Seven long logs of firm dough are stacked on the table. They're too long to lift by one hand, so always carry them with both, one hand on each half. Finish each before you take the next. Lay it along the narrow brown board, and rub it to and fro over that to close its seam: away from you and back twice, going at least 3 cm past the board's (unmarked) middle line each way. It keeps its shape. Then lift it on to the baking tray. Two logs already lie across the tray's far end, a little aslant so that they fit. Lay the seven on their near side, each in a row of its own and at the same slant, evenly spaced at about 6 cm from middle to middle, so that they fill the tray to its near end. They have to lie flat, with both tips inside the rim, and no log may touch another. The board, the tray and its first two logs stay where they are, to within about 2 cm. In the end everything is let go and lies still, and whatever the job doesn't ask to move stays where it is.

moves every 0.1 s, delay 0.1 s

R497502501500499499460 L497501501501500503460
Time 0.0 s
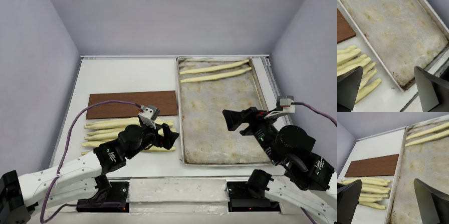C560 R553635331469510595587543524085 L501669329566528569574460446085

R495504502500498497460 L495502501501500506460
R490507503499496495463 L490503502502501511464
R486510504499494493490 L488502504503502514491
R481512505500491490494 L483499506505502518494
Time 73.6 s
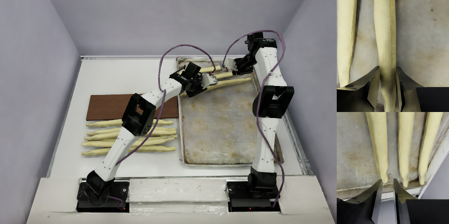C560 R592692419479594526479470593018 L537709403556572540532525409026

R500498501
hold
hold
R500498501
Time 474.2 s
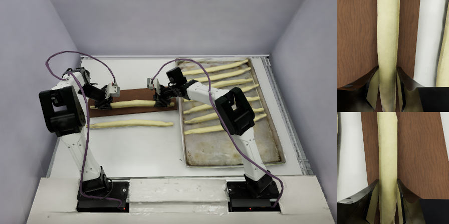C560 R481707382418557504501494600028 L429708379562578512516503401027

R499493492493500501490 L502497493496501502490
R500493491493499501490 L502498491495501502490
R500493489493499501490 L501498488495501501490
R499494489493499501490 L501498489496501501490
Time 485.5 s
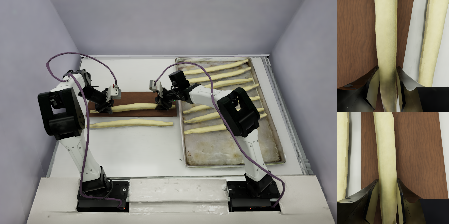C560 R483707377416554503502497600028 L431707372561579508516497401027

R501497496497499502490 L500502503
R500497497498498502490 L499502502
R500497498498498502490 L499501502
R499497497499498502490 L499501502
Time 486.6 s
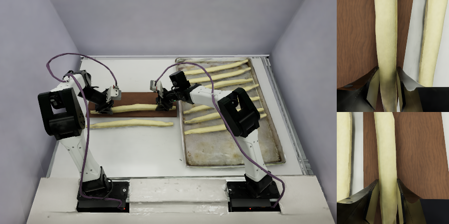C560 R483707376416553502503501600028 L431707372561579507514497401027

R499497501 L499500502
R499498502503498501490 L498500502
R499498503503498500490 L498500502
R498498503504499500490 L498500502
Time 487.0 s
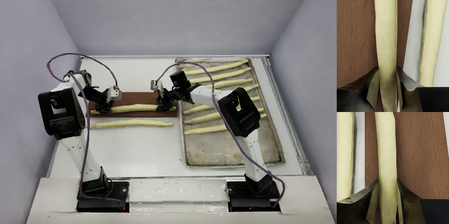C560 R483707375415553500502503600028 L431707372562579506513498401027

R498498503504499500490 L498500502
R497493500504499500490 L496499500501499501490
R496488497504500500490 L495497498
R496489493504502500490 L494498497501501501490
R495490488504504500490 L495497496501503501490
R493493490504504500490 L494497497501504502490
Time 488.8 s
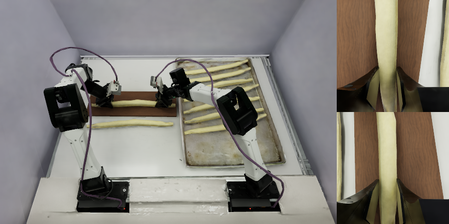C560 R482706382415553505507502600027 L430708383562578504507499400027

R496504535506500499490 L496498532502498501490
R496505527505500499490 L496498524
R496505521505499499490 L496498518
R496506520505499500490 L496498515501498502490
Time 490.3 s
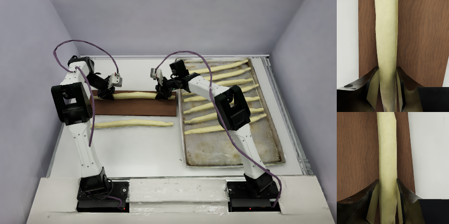C560 R482705393415553506507500600027 L430708393562578506507502400027

R496503509505500500490 L495499504
R496504506504500500490 L496499502
R497503504504500499490 L497499500
R497503504504500499490 L498499500
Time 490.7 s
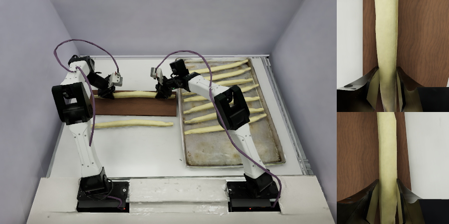C560 R482706394415552507507499600027 L430708395562578507507503400027

R497503503503500499490
R498502503503500499490
R498502503503500499490
R498502502
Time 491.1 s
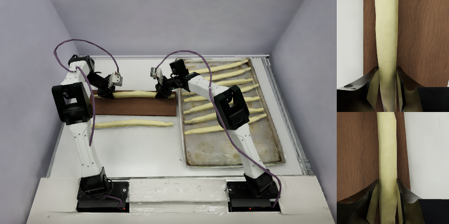C560 R482706395415552507507498600027 L430708395561579507508503400027

R498502502
R499502502
R499502502
R499501502
R499501502
R499501502
R499501502
R499501502
R499501502
R499501502
L500499498
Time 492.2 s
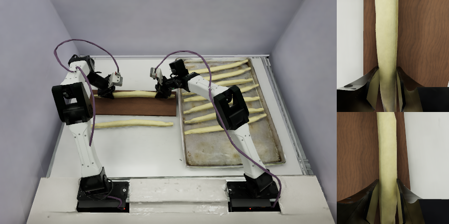C560 R482706395415553507507498600027 L429708395561579508508504400027

L500499498
L500500498
L500500497
L501500497
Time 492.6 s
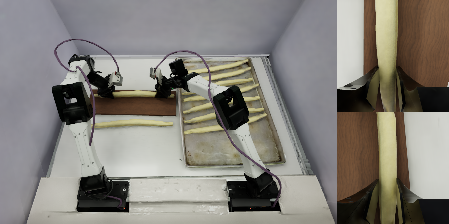C560 R482706395416553508507497600027 L429708396561579508508504400027

L501500497
R499504502 L500501498
R499508503 L499503499
R499495501 L499497498
R499483499 L500491496
R499484490499500501490 L500491487497499499490
R499485481 L500492477497499499490
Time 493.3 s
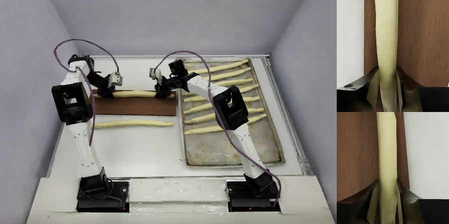C560 R481706396416553508507496600027 L429708396560579509508505400027

R500486466496499501490 L501493462496499498490
R501486453494499501490 L501493448494499498490
R501487447492499501490 L501493443492499498490
R502488448492499501490 L503493446493499497490
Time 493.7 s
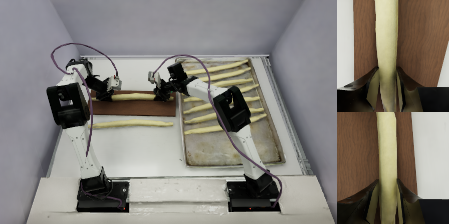C560 R480706389416553508505493600027 L428707389559580510510506401027

R504488453492500501490 L505494452494500496490
R505488462493500501490 L506494461495500496490
R506490468492500501490 L507494468496501496490
R507492474493500501490 L508494473497501496490
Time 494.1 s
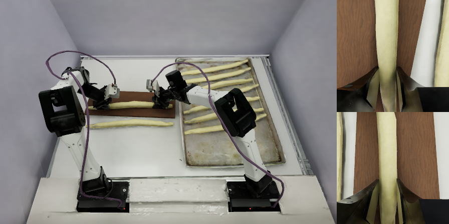C560 R479706379416553506504494600027 L426708377558581508511502401027

R508494479493501501490 L508495479497501495490
R508496480492501501490 L509497480496501495490
R508500482491501500490 L509501483495501495490
R509503482490501500490 L509503483495501495490
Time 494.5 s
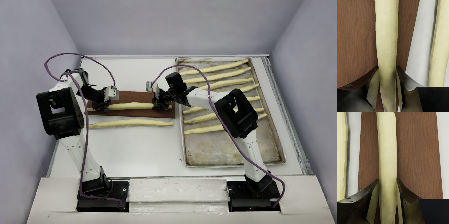C560 R478706377415552507503492600027 L426707375557581510512504401027

R509506482490501500490 L509505483495501495490
R509508482489501500490 L509506483495501495490
R509504483489501499490 L510503483494502495490
R509500484489501499490 L510499483493502494490
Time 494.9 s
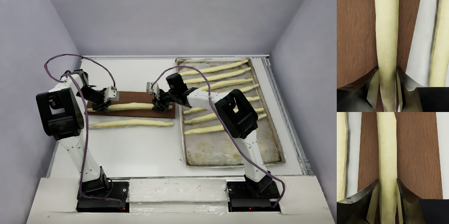C560 R478707377414551508503490599027 L426708375557581511512505401027

R509499483488501499490 L510499483493502494490
R509500484488501499490 L509499484493502495490
R508500483488501499490 L509499484494502495490
R508500483488501499490 L509499484494502495490
R509500483488501499490 L509499484494502495490
R509500483488501499490 L509500484494502495490
R508500484489501499490 L509499484494502495490
R508500484489501499490 L509500484494501495490
R508500486489501499490 L509500485494501495490
R506500492492501499490 L507500492497501496490
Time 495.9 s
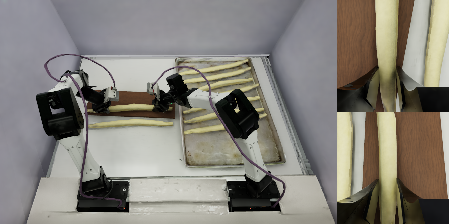C560 R479706374415552506503494600027 L427708373558581508512501401027

R505500496495501499490 L506499496499501496490
R504500500497501499490 L505499501501501497490
R503500503 L504499505503501498490
R502500505 L503499507504501498490
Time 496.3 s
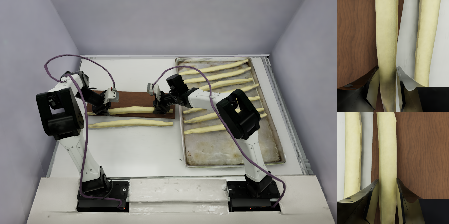C560 R480707371415552502503500600027 L427708369559580504512496401027

R502499505 L503499508504501498490
R502499505 L503499507504501498490
R501499505 L503499507504501499490
R501499505 L502499506503501499490
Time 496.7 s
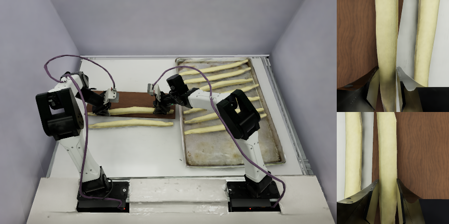C560 R480707371415553502503501600027 L428708369560580504512496401027

R500499504 L502499506503501499490
R500499504 L501499506503501499490
R499499503 L501500506503501499490
R498485504502501501504 L501491507504501500504
R497471505503501502500 L500483508504500500500
R497461505503501502500 L500473507504500500500
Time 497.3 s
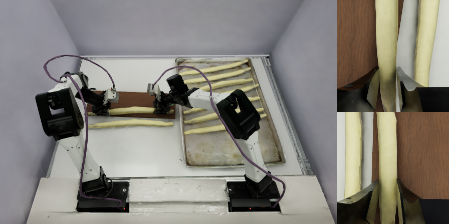C560 R480707371415553502503501600027 L428707369561579504512496401027

R497450505504501503500 L498465506503500502500
R497442505504500504500 L497454504502499503500
R497437504504500504500 L497447501502499504500
R508442500503498503500 L508448495501498505500
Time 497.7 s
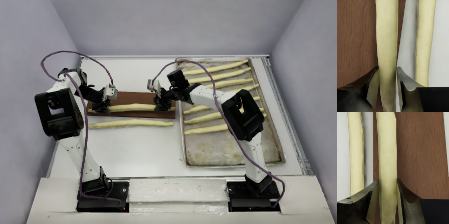C560 R482699372417556503505502600028 L429701371564576505510498401027

R519449496503498501500 L520453490500497505500
R521461493502497500500 L522465488499497505500
R527475490501496498500 L529477485498496505500
R530488488501495497500 L532489481496495504500
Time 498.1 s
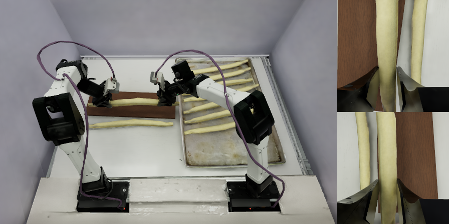C560 R488687371419558504506501600028 L435689371564576508510502401027

R536496488501494496500 L537496478495494504500
R538499486502493496500 L540497478495494504500
R540500487504492496500 L541496479495494504500
R539501488505492497500 L540496479496493504500
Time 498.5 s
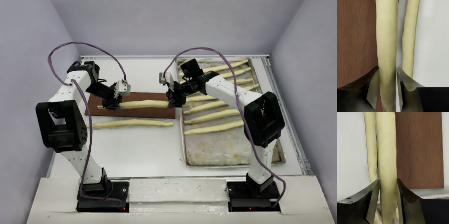C560 R500687367424565500506506600028 L448688366565576507510501401027

R538502489506491497500 L540496480496492504500
R538503490507491496500 L539496480496492504500
R537503492508490496500 L539496481496491505500
R538503493508490496500 L538496482496491505500
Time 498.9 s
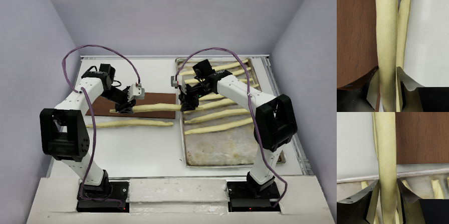C560 R515687363428570497505510599027 L463688361566575507510500401027

R538503494509490496500 L538497481496490505500
R538504496510490495500 L537498482496490505500
R538504496511489495500 L537498482497489505500
R539505498511489494500 L537497484497489505500
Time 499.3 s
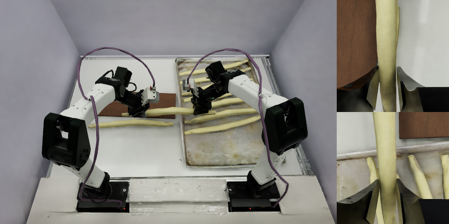C560 R528687358433574493504513599027 L477687356566575506511499401027

R539505500512489494500 L538497485498488505500
R540505501513488494500 L538497487498488505500
R541505502513488494500 L539498487499488504500
R541505503513488493500 L538497488499488504500
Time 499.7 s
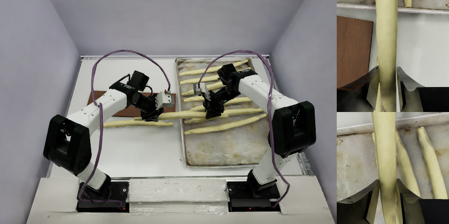C560 R542688353438578490503515599027 L490687351565576506513497401027

R542505503514487493500 L539497488499487503500
R543506504514487492500 L540498489499487503500
R544507504513487492500 L541498490499487503500
R544508505513487492500 L543498492500488502500
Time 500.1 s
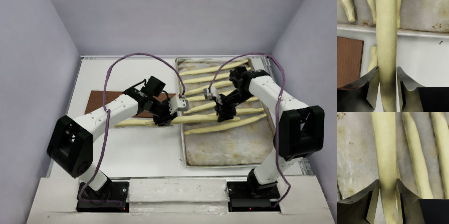C560 R555688349444582488500515599027 L503686345565576507515496401027

R546508506513487491500 L544498494500488502500
R547508506514487491500 L545497495501488502500
R548508507514487491500 L546496495501488502500
R549508506513487490500 L547496495502487502500
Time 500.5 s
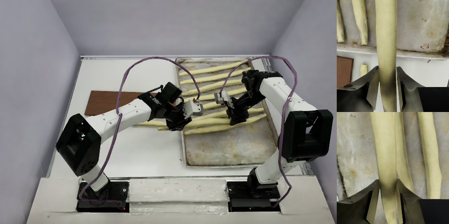C560 R568688345449585486499515599027 L516687340564576507517495402027

R549508507513486490500 L546496495502487502500
R549510506512486490500 L546498495502487501500
R550510506512486490500 L547498495502487501500
R550511505511486489500 L547499496502487500500
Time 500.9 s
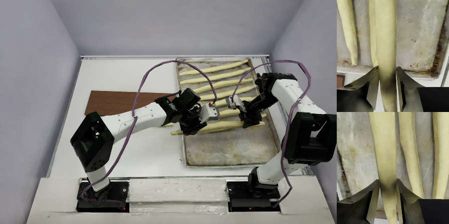C560 R581689342455588486496514599027 L530688335563577508519495402027

R537510509511487491500 L534497501503487500500
R531512510511487492500 L528502502503487500500
R527514511510488493500 L523505504503488500500
R527514511510489493500 L522506505504488500500
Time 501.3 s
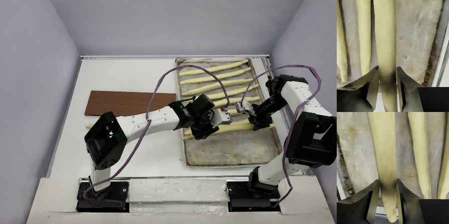C560 R591690340460591486494513599027 L540690332563577508520494402027

R523515513510489493500 L520509508505488499500
R518516514510489494500 L514509510505488500500
R513516515510489495500 L510509511505489500500
R512515515509490496500 L508509512505489500500
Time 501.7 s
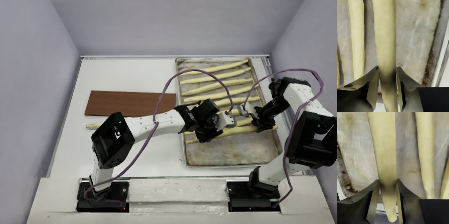C560 R595693339463592486493512599027 L544693330563577508521493403027

R511513514509490496500 L507507512505489500500
R510514514508491496500 L505507512505489500500
R508516513508491497500 L504509511505489500500
R508517513508491497500 L504511511505489500500
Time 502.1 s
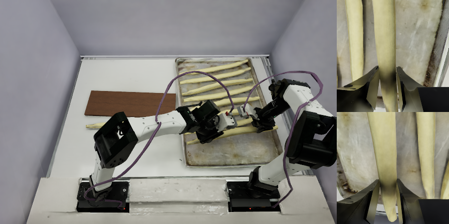C560 R596694339464592487492511599027 L545695330563577508521493402027

R508517513507491497500 L504511511505489500500
R508515514507491497500 L504508512505489500500
R508512514507491497500 L503505512505489500500
R507511513507491498500 L503504511505489501500
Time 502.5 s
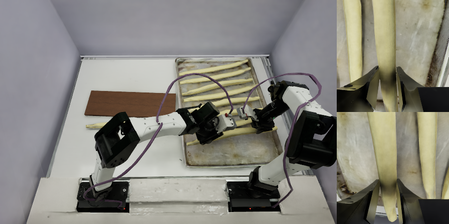C560 R596696339465593488492510599027 L545698330564577508521493402027

R507511513507491498500 L502504511505489501500
R506511513506491498500 L502503511505489501500
R506511513506491498500 L502503511504489501500
R506510512506492498500 L501502511504489501500
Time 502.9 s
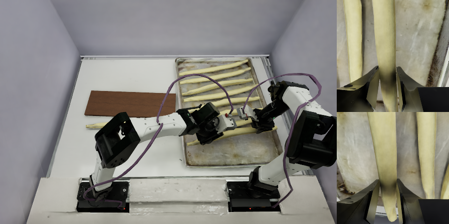C560 R597697340465593488491509599027 L546698330564576509522494403027

R505509510505493498500 L500502511504490501500
R504507508503495498500 L498500511503492501500
R503504505502497499500 L497499511503494501500
R502502501 L496499510503496501500
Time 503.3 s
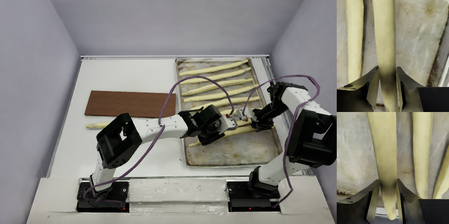C560 R598699342466594491485504599027 L547699330563576513527495404027

R502500498 L495500509503497502500
R501499495 L494501507502498502500
R501499494497501499500 L494501505502498503500
R500499494497502499500 L495501504501499502500
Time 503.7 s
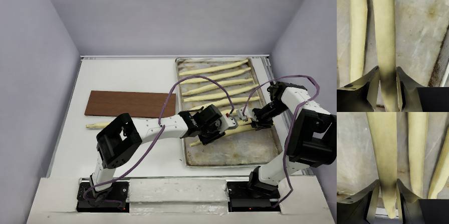C560 R598699344467594493483501599027 L548698331564575515528496404027

R500499494497502499500 L495501503
R500499495497502499500 L495501503
R500499495497502499500 L495501503
R500499495497501499500 L495501502
R501499495497501499500 L496501502
R501499495 L496501502
R501499495498502499500 L496501502
R501499495 L496501502
R501499495 L496501502
R501499496 L496501502
R500499496 L496501502
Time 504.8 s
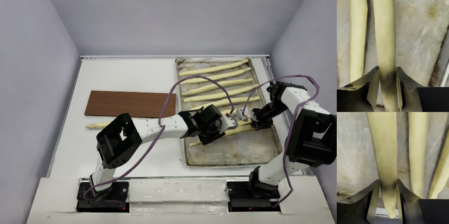C560 R598699344467594493483502599027 L548698331564576515528496404027

R501499496 L496501502
R501499496 L497501502
R501499497 L497501502
R501499497 L497501502
R501500498 L497500502
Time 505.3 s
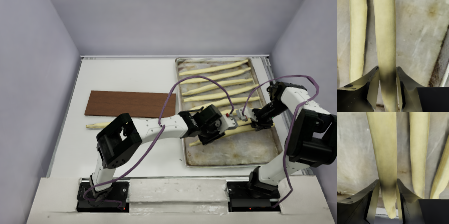C560 R598699343467594492484503599027 L547698331563576515528496404027

L498500502
L498500502
L498500502
L499500502
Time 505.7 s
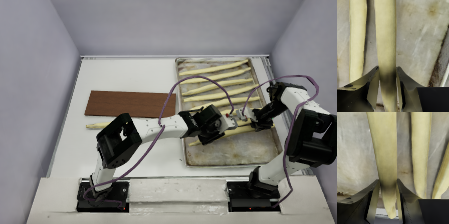C560 R598699343467594491485504599027 L547699331563576515528496404027

L499499502
L499499502
L499499502
L499499502
hold
R501505503500499500506 L500504504500499500506
R501510504 L500508506
R501520504 L500518505
R501529504 L500527505
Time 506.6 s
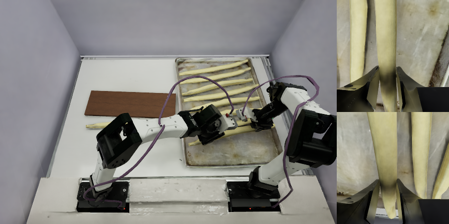C560 R597700342467594491485504599027 L547699331563576515528496404027

R501533505 L501532504
R502534507 L503534505
R503528508 L504530506
R503522508 L504525505
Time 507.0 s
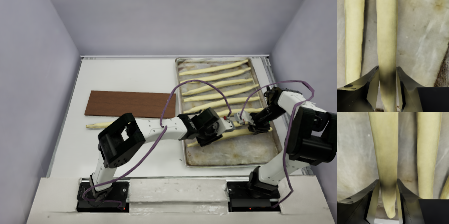C560 R597706341466594491486505599027 L546705331563576515528496404027

R503515508 L504518504
R502512507 L503514504
R502511507501498499519 L503513503500499500520
R502510506501498499519 L503513502500499500520
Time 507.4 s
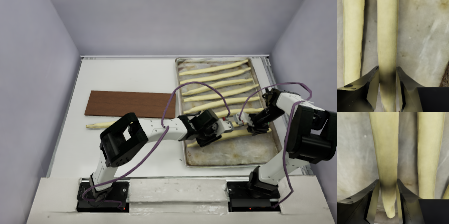C560 R597708342466594491486504599027 L546707332563576516528496404027

R500510507501498501516 L505513499499501500516
R492509510502499505500 L511512486497505498500
R489508509502499506500 L512511486497506499500
R489505508503500506500 L511511487497505499500
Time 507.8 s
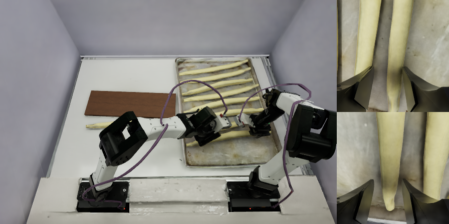C560 R601710341472595489485507599046 L544707336560577521534499406047

R489501507503500506500 L510511489497505499500
R491497506504500505500 L512502491499504497500
R494494505503500503500 L515492492500504495500
R497487504 L514485492500504495500
